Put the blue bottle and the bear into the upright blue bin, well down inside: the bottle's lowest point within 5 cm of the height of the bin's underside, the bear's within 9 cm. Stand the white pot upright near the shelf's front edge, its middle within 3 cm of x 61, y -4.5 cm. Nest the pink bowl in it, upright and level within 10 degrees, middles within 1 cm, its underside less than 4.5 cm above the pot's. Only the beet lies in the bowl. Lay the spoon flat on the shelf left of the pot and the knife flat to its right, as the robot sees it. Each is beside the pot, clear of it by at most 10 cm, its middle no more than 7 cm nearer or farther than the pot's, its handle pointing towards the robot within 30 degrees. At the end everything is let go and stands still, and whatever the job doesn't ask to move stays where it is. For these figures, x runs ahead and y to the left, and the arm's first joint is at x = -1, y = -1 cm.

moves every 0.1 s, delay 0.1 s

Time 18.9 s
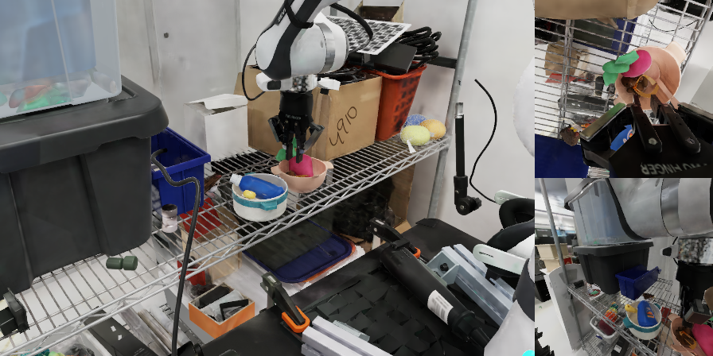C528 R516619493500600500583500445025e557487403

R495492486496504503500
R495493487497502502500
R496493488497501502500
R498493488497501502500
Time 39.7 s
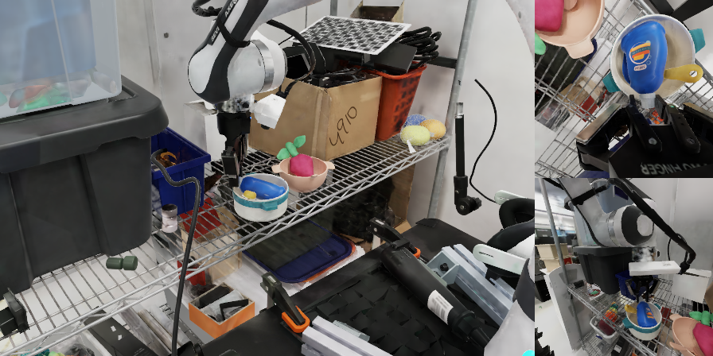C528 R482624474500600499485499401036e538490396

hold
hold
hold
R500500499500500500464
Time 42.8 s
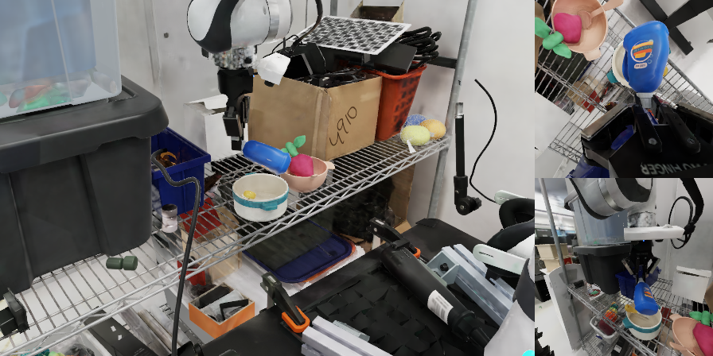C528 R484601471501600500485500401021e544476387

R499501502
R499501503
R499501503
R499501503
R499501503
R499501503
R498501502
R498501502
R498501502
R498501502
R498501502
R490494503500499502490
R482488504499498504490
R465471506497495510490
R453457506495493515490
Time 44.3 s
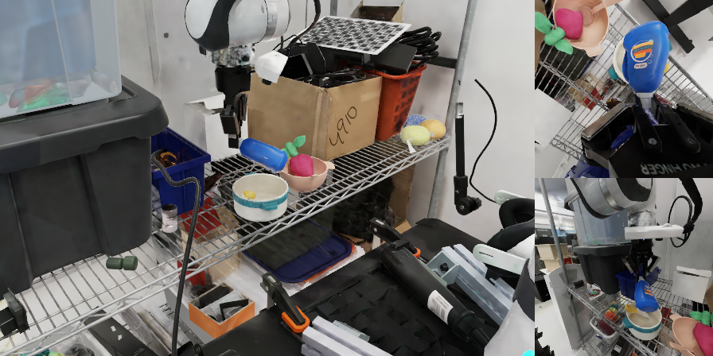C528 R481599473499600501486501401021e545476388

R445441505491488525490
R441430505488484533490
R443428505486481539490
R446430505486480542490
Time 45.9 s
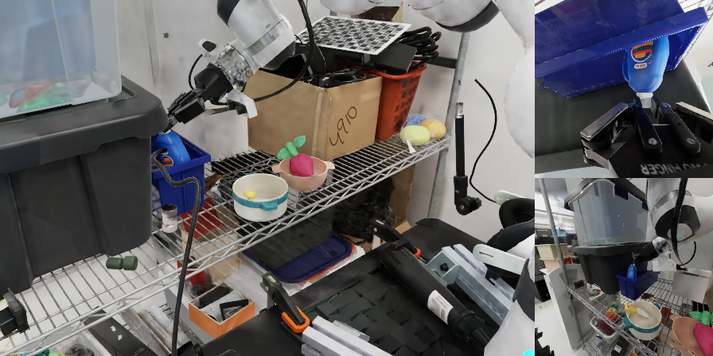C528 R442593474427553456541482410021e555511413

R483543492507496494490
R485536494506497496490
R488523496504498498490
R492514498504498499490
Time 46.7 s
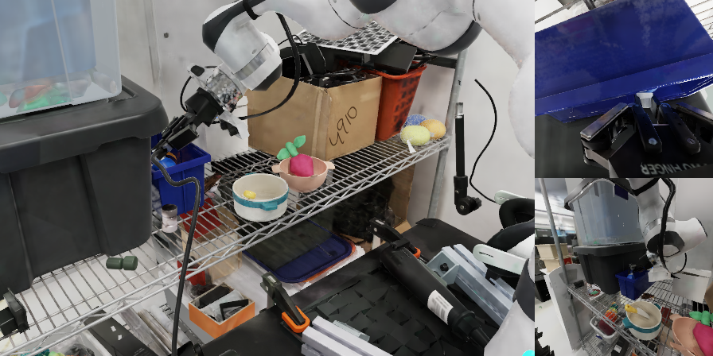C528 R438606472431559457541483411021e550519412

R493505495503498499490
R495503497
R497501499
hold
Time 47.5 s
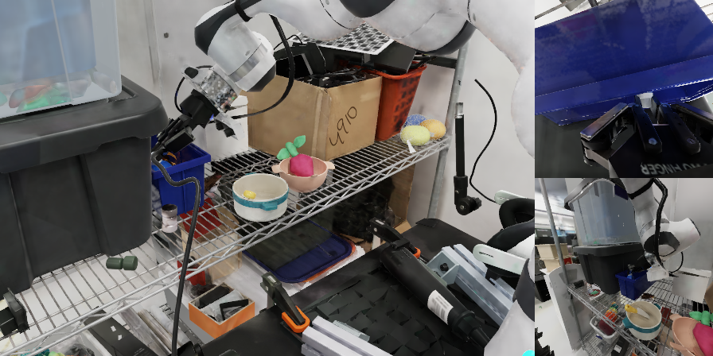C528 R437608471433561458543486411021e547519411

R500498499
R500498499
R500498499
R500498499
R500498498
R500499498
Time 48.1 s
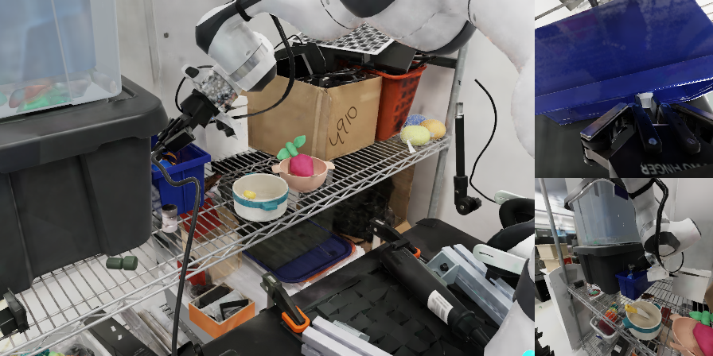C528 R437607472433561458543486411021e548519411

R500499498
R500499498
R500499498
R500499498
R501499498
R501499498
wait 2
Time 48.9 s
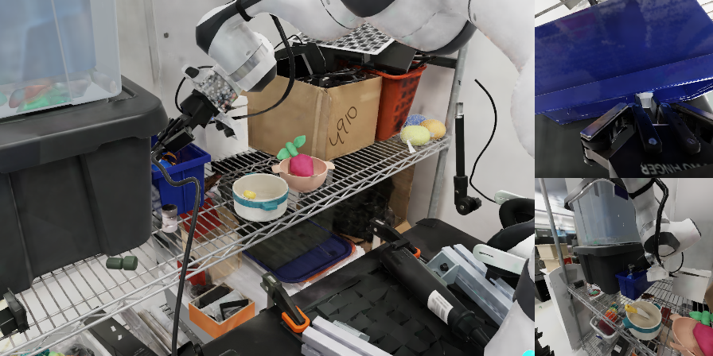C528 R436607471432560458543485411021e548519411

hold
hold
hold
R500499500500500500517
R500499500500500500517
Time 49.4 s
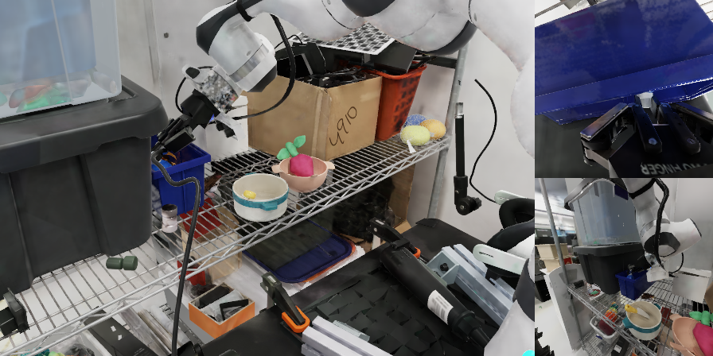C528 R437607471432560458543485411021e548519412

R501500500500500500517
R501500500500500500509
R507493504
R513485508
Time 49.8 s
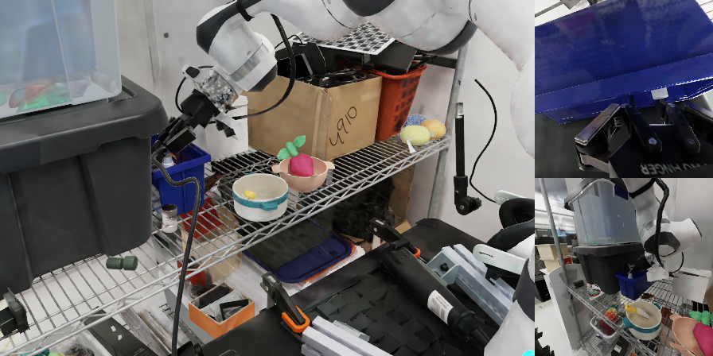C528 R437607471432560458543485411039e548518412

R524472514
R533461518
R540460517499502497500
R543463515498506494500
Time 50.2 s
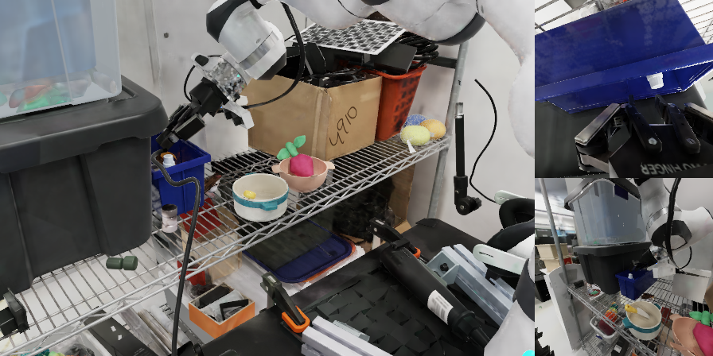C528 R443600476431560459542486410039e552514412

R546475506497515487500
R549486498495523480500
R555499493495532473500
R563507490495538468500
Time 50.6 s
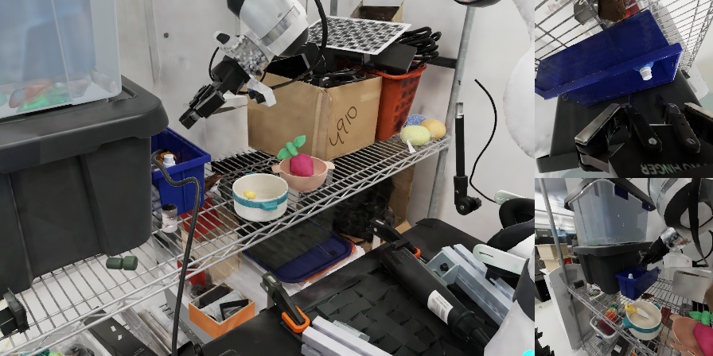C528 R455592481432565467528481406039e559500410

R569514489495541466500
R572518489495543465500
R571520491496544465500
R569522492497544465500
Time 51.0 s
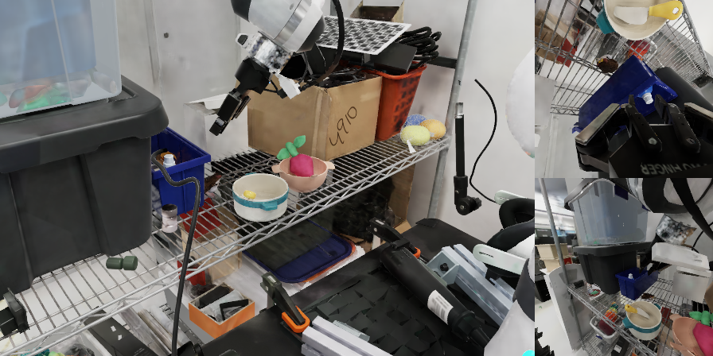C528 R474597480446583485483472406039e559483401

R566520494498543465500
R563518496498542465500
R556513498499539468500
R550510501500537471500
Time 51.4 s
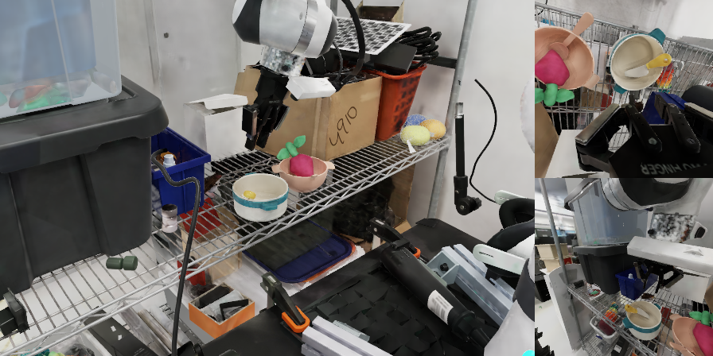C528 R495604477475597496438481424039e553474392

R537506503501529478500
R528504503500522482500
R515500503500513488500
R506498505501508492500
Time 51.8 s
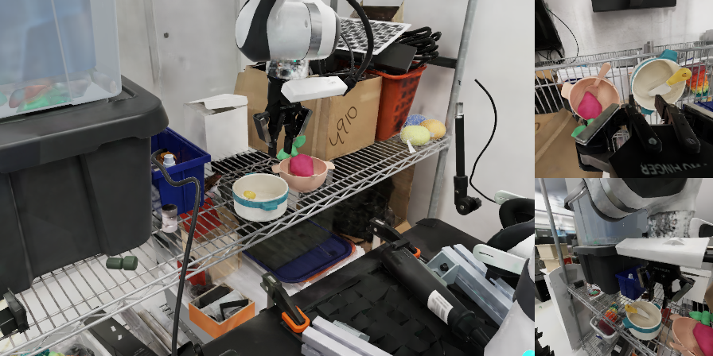C528 R507607476495600499417495445039e548473387

R500497506501504495500
R498498506501502496500
R497498505501501496500
R496498505501500496500
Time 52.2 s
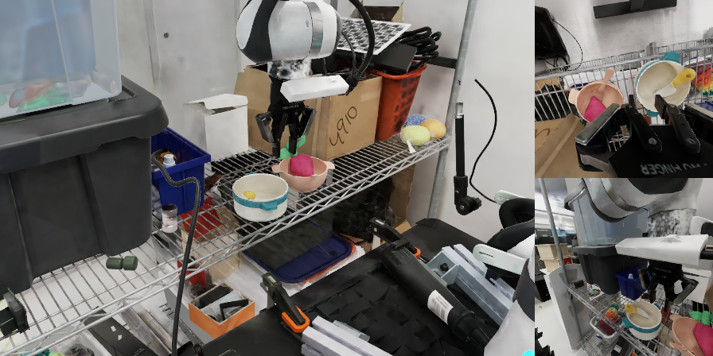C528 R509607476497600499414497449039e547473387

R495498505501500497500
R495498506
R497500506
R500502505
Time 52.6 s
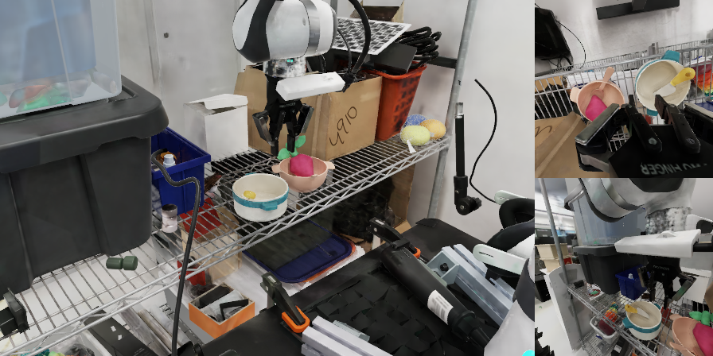C528 R508606476500600500414500449039e546473386

R501503504
R500504502
R500503501
hold
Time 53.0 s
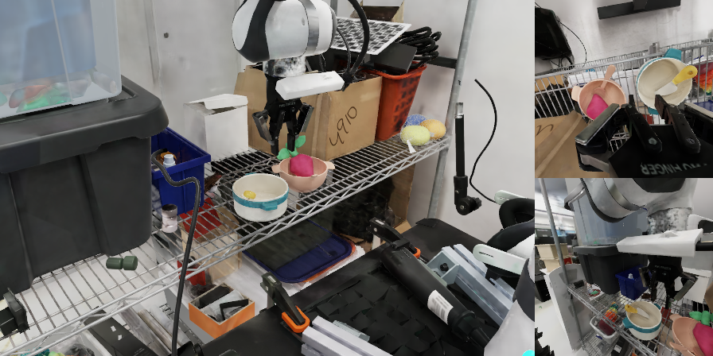C528 R508607477500600500414500449039e546474387

hold
hold
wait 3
R500507499500500500492
R500515499500500500492
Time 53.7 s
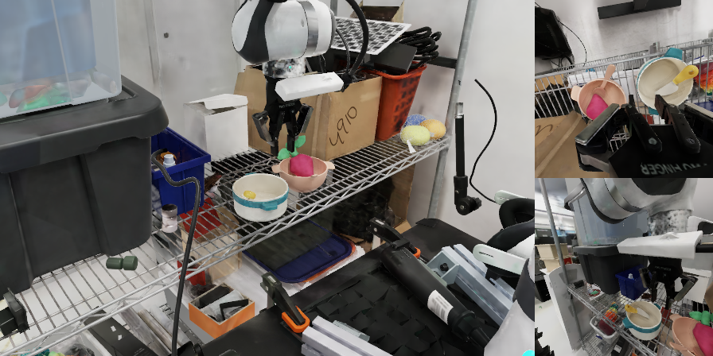C528 R508607477501600500414500449037e546474387

R500531499500500500494
R500546499
R498552502
R497554503
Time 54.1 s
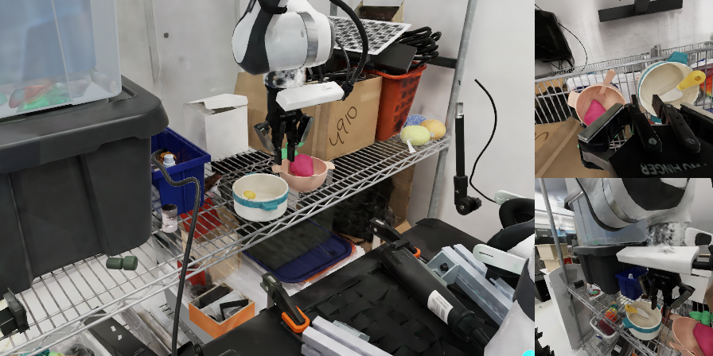C528 R509614476502600499414501449030e544477389

R495544505502500503500
R494533507502501503500
R494518507502501504500
R493508507502501504500
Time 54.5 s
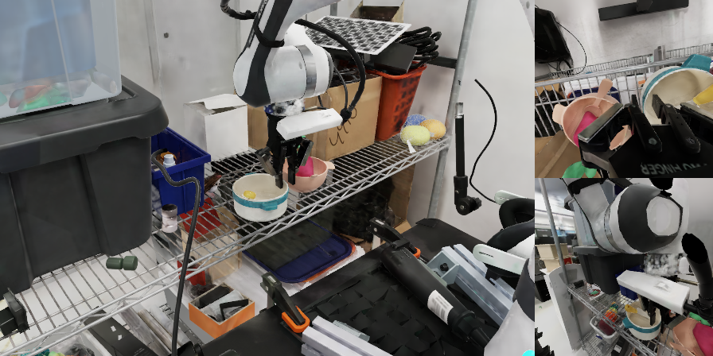C528 R510627475504600499414502448030e542484393

R493502506501501504500
R493500504501501504500
R494501503501501504500
R495502502501501503500
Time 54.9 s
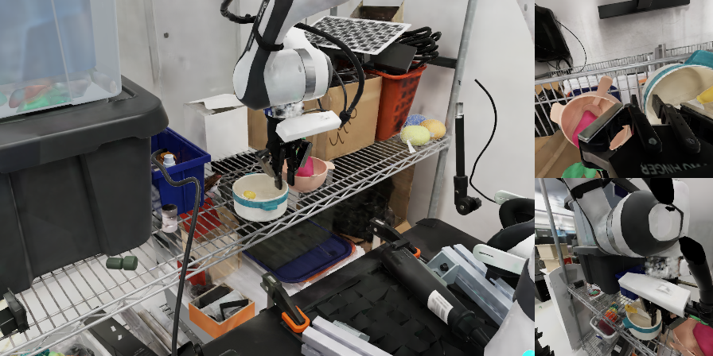C528 R510627477503600499414502448030e541485394

R496502501501501503500
R497502501
R499502500
hold
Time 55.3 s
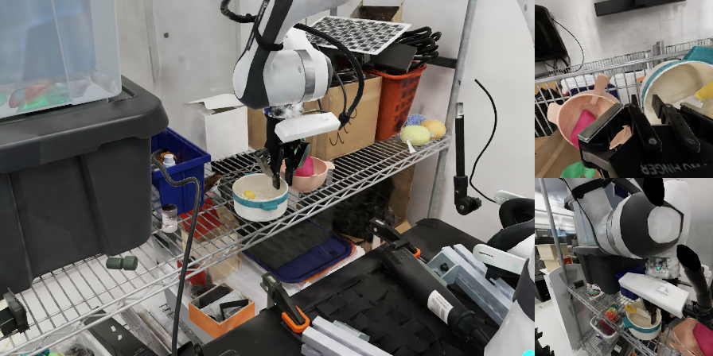C528 R508628477501600500414501450030e542485395

hold
hold
hold
hold
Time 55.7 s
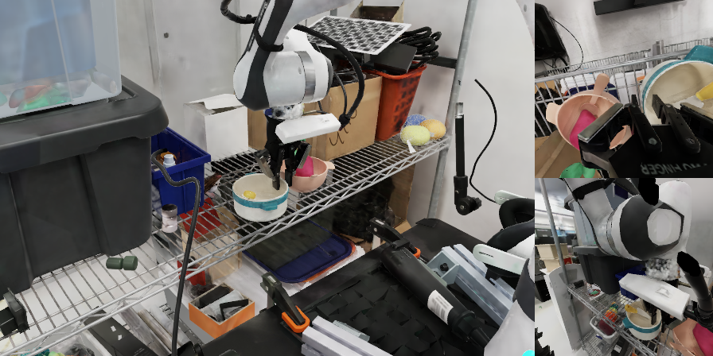C528 R508628477500600500414500449030e542486395

hold
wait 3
R500499499500500500470
R500499499500500500470
R500498499500500500474
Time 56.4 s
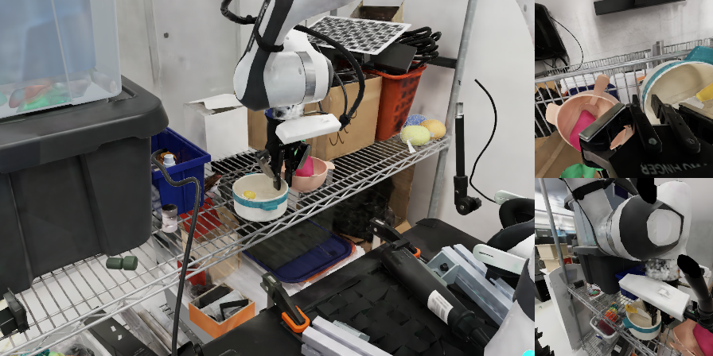C528 R508628477500600500414500449022e542486395

R500498499500500500483
R500498499500500500493
hold
R499492498
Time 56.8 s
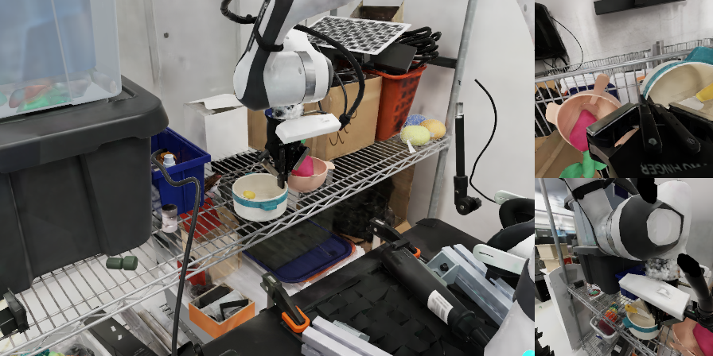C528 R508628477500600500414500449004e542486395

R499485498
R494484493
R489485487
R486491483
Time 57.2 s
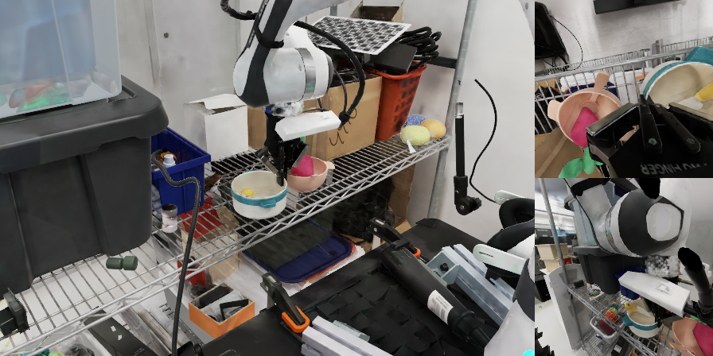C528 R507626477499600501414500449004e542484394

R485497482
R490505486
R494511492
R498509497
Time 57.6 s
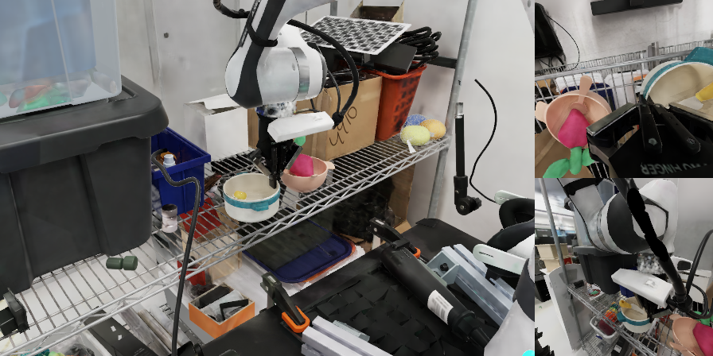C528 R503626472499600500415499447004e541483392

R500507501
R499505503
R499503503
R498503503
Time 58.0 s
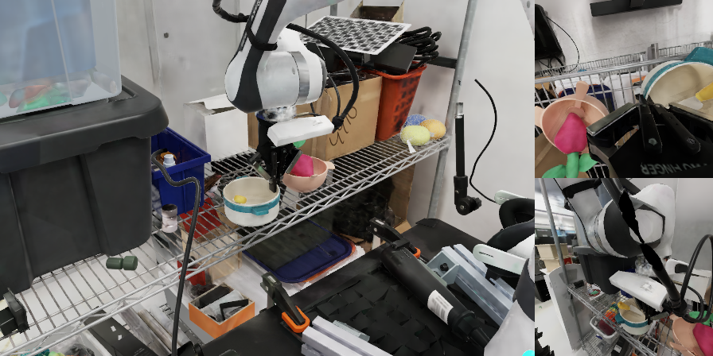C528 R504627471500600500415499448004e541484392

R498503503
R498502503
R498502503
R499501503
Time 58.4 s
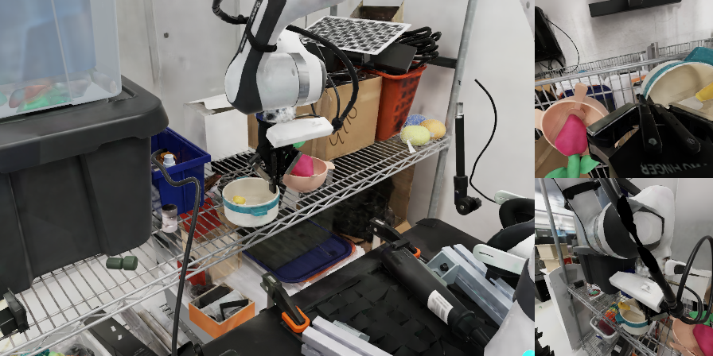C528 R503628471500600500414499450004e540484393

R500500504
R501500503
R502500502
R502500501
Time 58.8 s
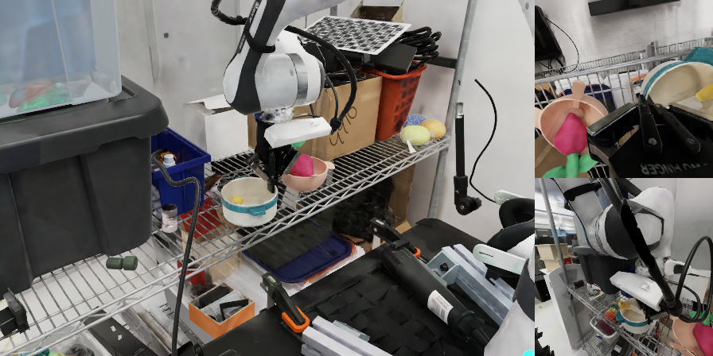C528 R503628472499600500414500450004e540484393

R503500501
R503500500
R503500500
R502500499
